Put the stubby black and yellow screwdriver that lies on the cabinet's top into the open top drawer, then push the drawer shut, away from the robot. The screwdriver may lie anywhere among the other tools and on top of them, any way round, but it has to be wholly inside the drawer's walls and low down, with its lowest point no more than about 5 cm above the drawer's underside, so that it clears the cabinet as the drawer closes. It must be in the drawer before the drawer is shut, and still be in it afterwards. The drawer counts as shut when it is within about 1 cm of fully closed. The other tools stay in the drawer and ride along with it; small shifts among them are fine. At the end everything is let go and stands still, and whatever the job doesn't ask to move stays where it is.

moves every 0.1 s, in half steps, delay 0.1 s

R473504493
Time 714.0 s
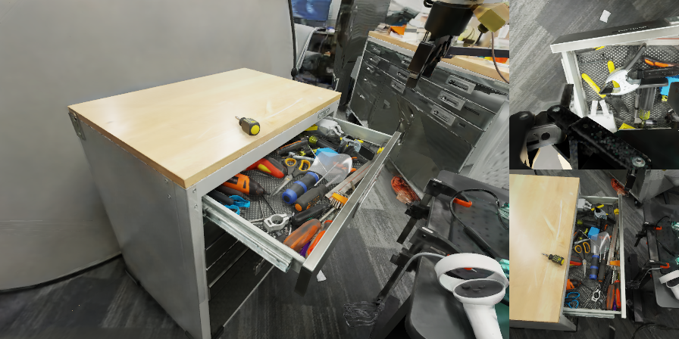C534 R602540407506598518427517434084e666427310

R445508488498502502500
R418512481496504501500
R402514480493506503500
R393514482493508503500
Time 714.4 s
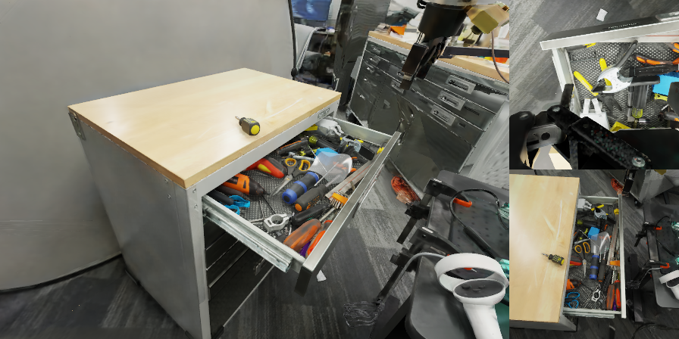C534 R596541404506598517427516434084e664427312

R418512491495508503500
R416512491493508503500
R413512488493508503500
R401512484493508503500
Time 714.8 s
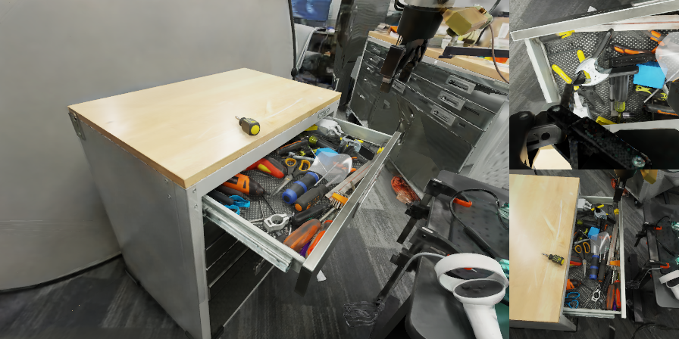C534 R584542401505599515425514435084e658425318

R419510487496506501500
R417512487494506501500
R413514486493508503500
R401514484493508503500
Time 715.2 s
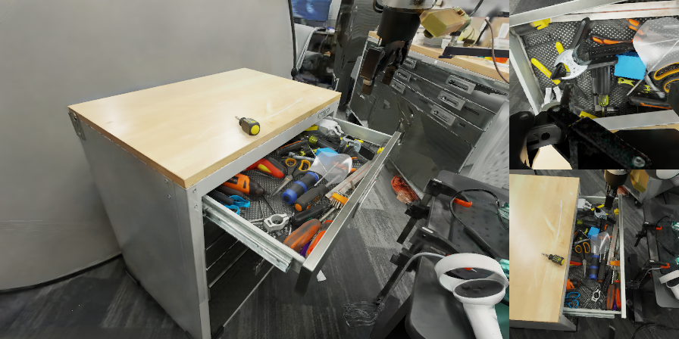C534 R573544399505599513424513436084e652425324

R419512487493506503500
R415514484493506503495
R412514484493508503495
R402514482493508503500
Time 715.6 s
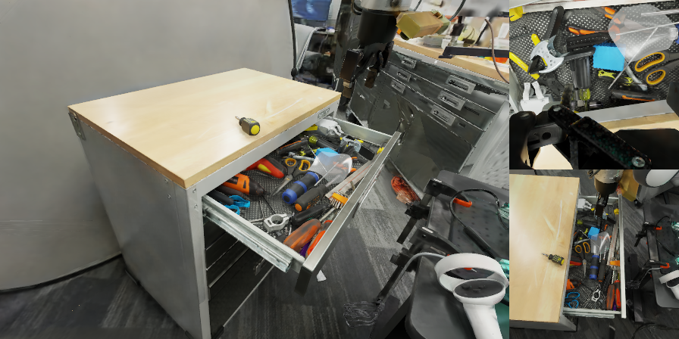C534 R562546396504599512423511437081e645425329

R419512485493508503500
R415514484492508501500
R413514484492508501500
R402514480492508501500
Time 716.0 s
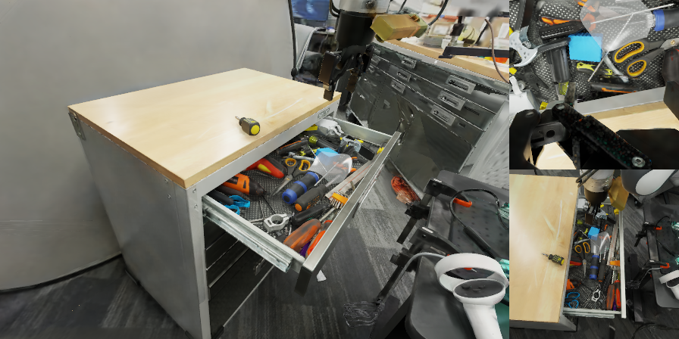C534 R550547394503599510421508439079e638426334

R422512481492508501500
R420512479492508499500
R419512479492508499500
R409512477492508499500
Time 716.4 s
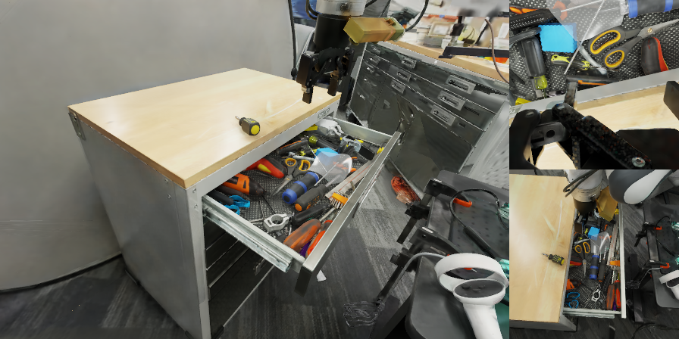C534 R538549391501600508420506440079e631429339

R426510482492506499500
R424512482492506499500
R420514483492508499500
R408514481492508499500
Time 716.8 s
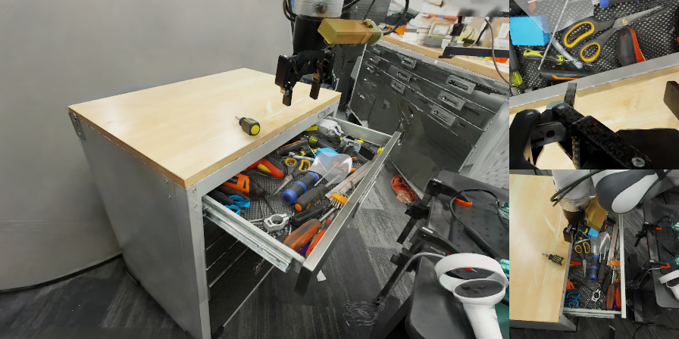C534 R527551388500600506419503442079e624432343

R426512482493506497500
R426512484493506497496
R429512487494506497500
R431510487494508497500
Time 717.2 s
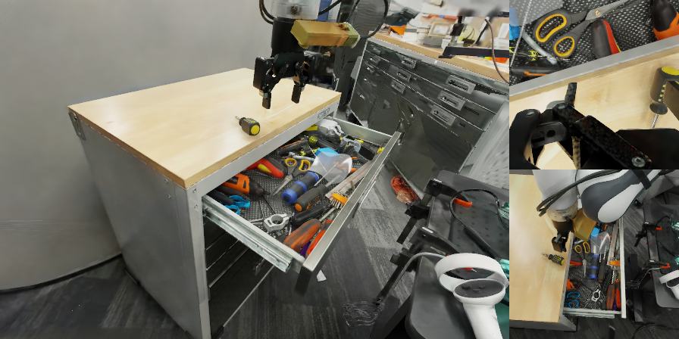C534 R516552386499600503418501443076e617436347

R437510488494506497500
R447510490495506495500
R463508493497504495500
R470506496497504495500
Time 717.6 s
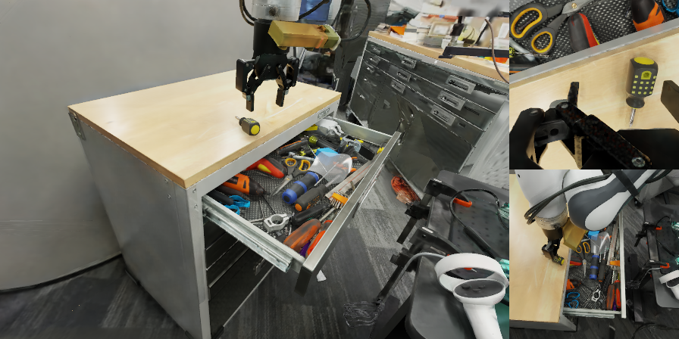C534 R507554384499600501417500445074e612439349

R474504495
R476502496
R476502496
R479502494
